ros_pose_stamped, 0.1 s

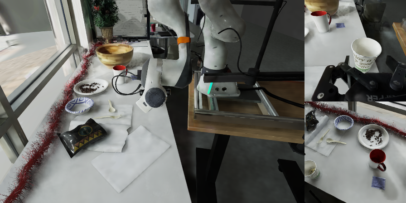R 288 139 122, 16 -88 -45, -98 -18 1, 88. Camera 156 944 596, 15 -82 -55, -98 -18 0
pose: {position: {x: 0.2880, y: 0.1392, z: 0.1224}, orientation: {x: 0.656, y: -0.541, z: 0.400, w: 0.341}}
gripper: {position: 0.0880}

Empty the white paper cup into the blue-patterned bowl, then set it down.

pose: {position: {x: 0.2894, y: 0.1121, z: 0.0731}, orientation: {x: 0.627, y: -0.529, z: 0.434, w: 0.371}}
